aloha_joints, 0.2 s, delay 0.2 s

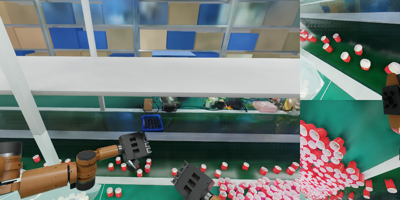R joints 117 -78 11 87 -52 -65 -117, 498 -189 38, 10 -38 -92, -99 -1 -11, 27, tips -95 -80 143, -99 -118 147, -63 -120 144, -37 -90 43, -19 -109 35. L joints -129 -74 -36 65 -143 4 -44, 671 81 79, 26 31 -91, 90 -43 10, 47, tips -97 75 148, -101 124 155, -77 140 150, -37 91 43, -18 109 35. Torso joints 529. Base. Camera 90 3 751, 89 0 -45, 0 -100 1
[-2.249, -1.290, -0.630, 1.129, -2.499, 0.077, -0.773, 0.31, -0.097, 0.075, 0.148, -0.101, 0.124, 0.155, -0.077, 0.140, 0.150, -0.037, 0.091, 0.043, -0.018, 0.109, 0.035, 2.050, -1.361, 0.187, 1.520, -0.906, -1.140, -2.040, 0.18, -0.095, -0.080, 0.143, -0.099, -0.118, 0.147, -0.063, -0.120, 0.144, -0.037, -0.090, 0.043, -0.019, -0.109, 0.035, 0.529, 0.000, 0.000, 0.000]

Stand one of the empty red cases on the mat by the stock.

[-2.163, -1.403, -0.876, 0.942, -2.435, -0.125, -0.599, 0.30, -0.097, 0.075, 0.148, -0.101, 0.124, 0.155, -0.076, 0.140, 0.150, -0.037, 0.091, 0.043, -0.018, 0.109, 0.035, 2.047, -1.363, 0.191, 1.552, -0.894, -1.156, -2.076, 0.31, -0.094, -0.076, 0.147, -0.102, -0.124, 0.154, -0.078, -0.142, 0.151, -0.037, -0.090, 0.043, -0.019, -0.109, 0.036, 0.529, 0.000, 0.000, 0.000]
